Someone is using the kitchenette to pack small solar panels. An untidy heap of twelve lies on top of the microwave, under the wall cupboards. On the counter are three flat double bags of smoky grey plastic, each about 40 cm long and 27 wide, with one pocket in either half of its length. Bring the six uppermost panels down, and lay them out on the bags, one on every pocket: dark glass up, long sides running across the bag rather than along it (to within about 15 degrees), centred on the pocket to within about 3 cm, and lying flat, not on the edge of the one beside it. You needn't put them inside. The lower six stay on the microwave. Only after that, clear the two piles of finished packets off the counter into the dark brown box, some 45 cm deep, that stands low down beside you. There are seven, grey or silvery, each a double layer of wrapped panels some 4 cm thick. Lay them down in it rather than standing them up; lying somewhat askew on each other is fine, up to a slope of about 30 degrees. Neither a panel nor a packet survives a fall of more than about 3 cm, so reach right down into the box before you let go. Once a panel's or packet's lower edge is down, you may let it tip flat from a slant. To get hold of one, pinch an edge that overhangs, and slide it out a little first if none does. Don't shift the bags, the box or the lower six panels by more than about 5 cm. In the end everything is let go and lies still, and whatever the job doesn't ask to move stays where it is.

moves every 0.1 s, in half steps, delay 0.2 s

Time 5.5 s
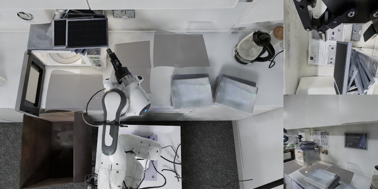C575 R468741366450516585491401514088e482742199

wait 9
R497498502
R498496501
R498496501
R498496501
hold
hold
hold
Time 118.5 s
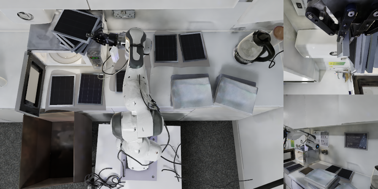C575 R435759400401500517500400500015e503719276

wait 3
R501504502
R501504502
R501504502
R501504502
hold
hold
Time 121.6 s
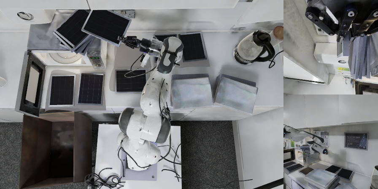C575 R479756394403487521510401487015e511719274

R574524490492498486490
R578530497488496481490
R568530500487496482490
R567542510480492475490
R564554517474490469490
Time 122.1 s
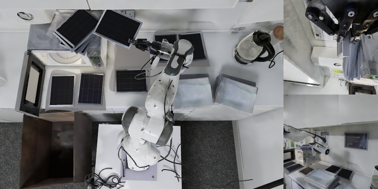C575 R493760392403494525503401488015e514719274

R548546517476490473490
R537556526474490469490
R530566533471488464490
R520580540471486457490
R510586543472482454490
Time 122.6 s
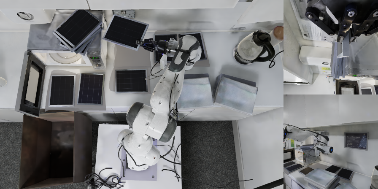C575 R503768393403511520488401498015e518721279

R498588546473480453490
R492588547475478452490
R488588545479476452490
R487588543484474451490
R493562537489482462490
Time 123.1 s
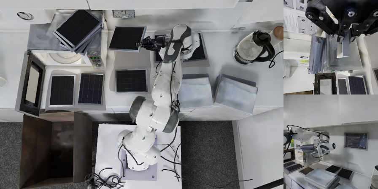C575 R503783397407537505463407507015e521725288

R494556536491482466490
R498552532493484469490
R499552529494484468490
R500540526496490474490
R500534526497490476490
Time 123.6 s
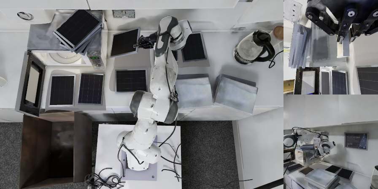C575 R500795401416554490445416504015e522730296

R500530523498492478490
R502528522498492478490
R501528521499492479490
R501528521499492479490
R501526521499492479490
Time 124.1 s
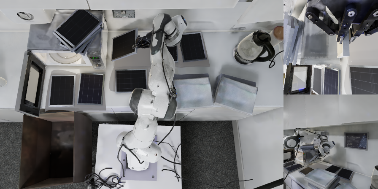C575 R498800402422561484438421499015e521733301

R501526521500492481490
R503522520501494483490
R504518518501496486490
R508514516501498486490
R509510515502500487490
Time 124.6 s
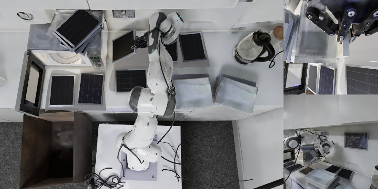C575 R496803403426565480435424496015e520735303

R509508515500500488490
R508508514500500488490
R508508514500500488490
R506506513501502490490
R502504511499502494490
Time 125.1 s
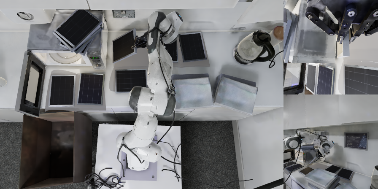C575 R497804404428566479433426495015e520735304

R500502504
hold
hold
hold
hold
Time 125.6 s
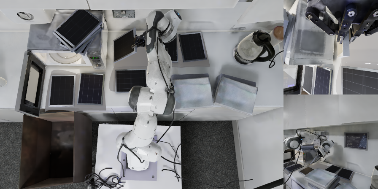C575 R497805406430569480431428496015e520736305

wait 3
R499514498
R501532497
R501542497
R501546497
R501540497
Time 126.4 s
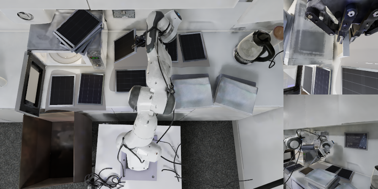C575 R497806406430568479431428496015e520736305

R500532496
R500520493
R500512493506496501490
R500508493506496501490
R500506493506496501490
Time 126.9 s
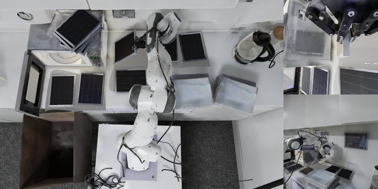C575 R497811406430568479431428498015e520738307

R500506493504496500519
R500508493504496500519
R500508493504498500518
R500510493502500499509
R515528493502500499507
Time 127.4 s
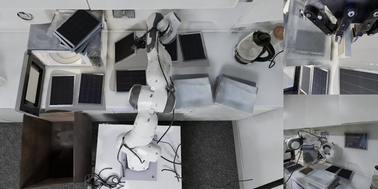C575 R497811406430568479431428496028e521738307

R528546492500500500507
R538562493500500500512
R542574495497502499507
R541582498497502499508
R538584500
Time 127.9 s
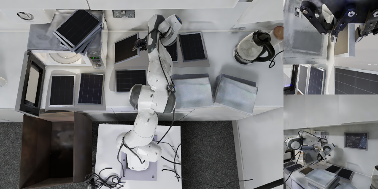C575 R501817405430568479431428495045e521738307

R533588501
R530588503
R525590503
R523592502
R529566501
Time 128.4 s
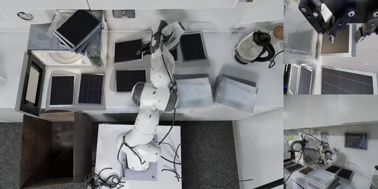C575 R508832405430569480431428496051e524743311

R536540501
R546520502
R553508505
R554486507
R550468505
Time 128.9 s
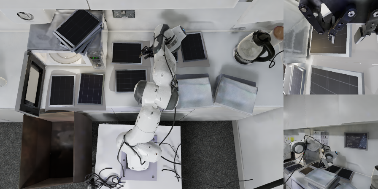C575 R512841405430568480431428496051e526746313

R544442503
R539424502
R539404471496496500537
R540390443493498500537
R542380415493500500534
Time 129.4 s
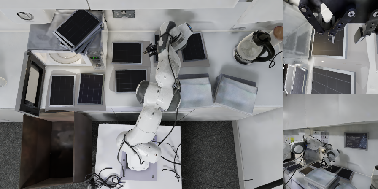C575 R520832406430569481431428494052e529746312

R542376401493502500525
R539378391493502500516
R536382386492502498507
R533386386494502499500
R531390387494502499500
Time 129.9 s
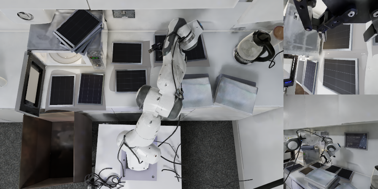C575 R528809394430568481432427493088e528736302

R529390388
R531390387
R532390388
R534392392
R523428423
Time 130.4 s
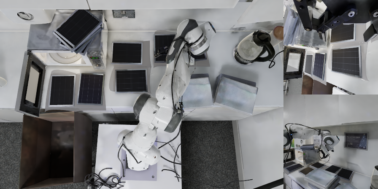C575 R535786376430569481431428494088e525727288

R513464452
R504494476496498500500
R502510487494496501500
R503514489494496501500
R503512489494496501500
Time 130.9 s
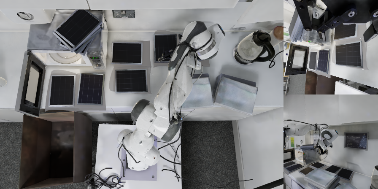C575 R538773365430569482431428494088e522723280

R503508493496498500500
R502504499
R503502501
hold
hold
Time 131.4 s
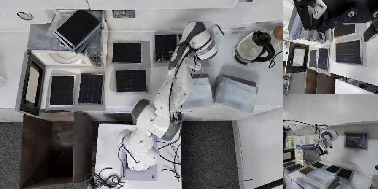C575 R538774364430568480431428495088e523723281

R503496501
hold
hold
hold
hold
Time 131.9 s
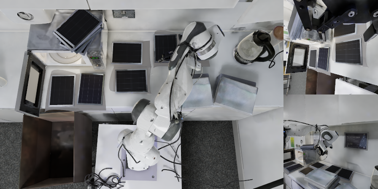C575 R538775364430568480431428495088e523723281

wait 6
R497508507499498498500e501502506
R492530521502492496500e501506513
R481562545506484491500e503510524
R470598573515474486500e503516538
R452632598522462482500e503522550
R433658612529452482500e501526558
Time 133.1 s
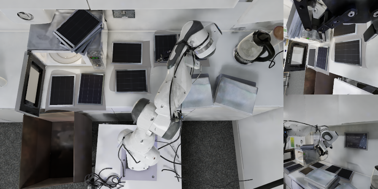C575 R537778367432570477430429491088e523724283

R410674621535442481500e497530563
R388682623542432481500e492532564
R365678623549426484500e487534562
R341664619554420488500e485534559
R321646610559416492500e483534555
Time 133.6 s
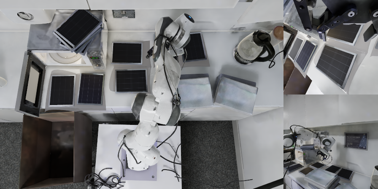C575 R522807389450582473431443454088e523730294

R306624601560414498500e482534551
R295598587562418502500e483532545
R295574572560422505500e483528541
R306552554556430508500e485524533
R327536539550440509500e486520527
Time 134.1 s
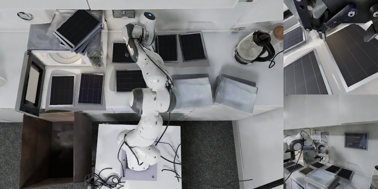C575 R485830411465592484467471410088e521737305

R360524525540452508500e488516519
R404520512529466505500e491510512
R448518504517480501500e493504507
R476518499510488501500
R487518494506492499500
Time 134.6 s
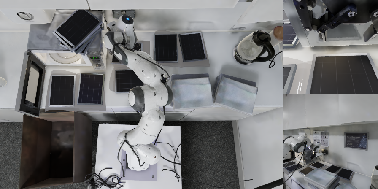C575 R457833418462593497498496400088e520741310

R489516493504494500500
R490516492503496498500
R490516492503496498500
R490514492
R490512492
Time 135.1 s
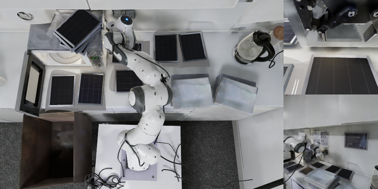C575 R456833419462593498501498400088e520741311

R494506494
hold
R504498500
R507498500
R507498500
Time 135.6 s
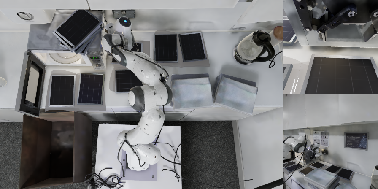C575 R454835418462593498502499400088e519741311

R507498500
R504496500
R502496499
hold
hold
hold
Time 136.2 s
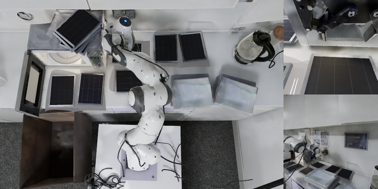C575 R455835418463593499502499400088e519741311

hold
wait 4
R494528494
R489554493
R485568495
R484572501
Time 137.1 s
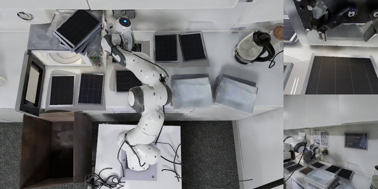C575 R455836417464593498502499400088e519741311

R484564508
R483556511
R485540514
R487528513
R491518512
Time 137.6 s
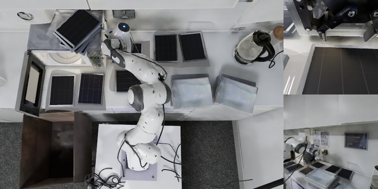C575 R454847415464593497502498400088e518743313

R494512513
R498510513
R500508512
R507508512
R515508512
R525508513
R532508513
R538508512
R542510511
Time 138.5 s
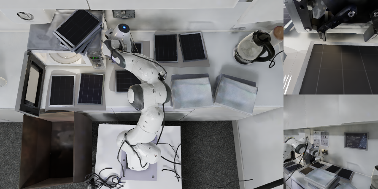C575 R454849416464593497502498400088e519744314

R543510509
R545510508
R538512505
R530512503
R519514500
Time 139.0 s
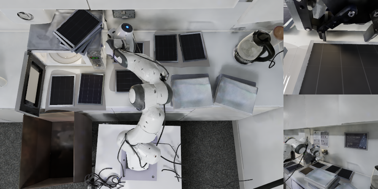C575 R458848417464593499501499400088e520744313

R510514496
R505506497
R500498496
R502470496
R505444497
R527424476496510505500
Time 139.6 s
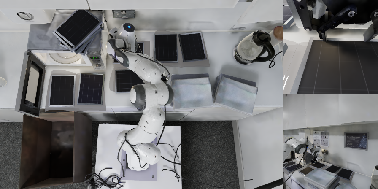C575 R460848418464593499501499400088e521743312

R548414459493522507500
R563414438488534507500
R569420422485542507500
R563428412483548506500
R558432408480550505500
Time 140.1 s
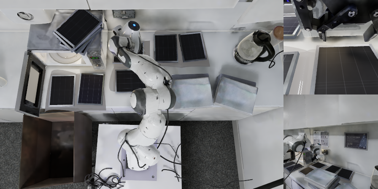C575 R467836415461592502491498400088e522736304

R551436407479550504500
R545438409479550504500
R541440411480550503500
R538442413480550503500
R537444416480550503500
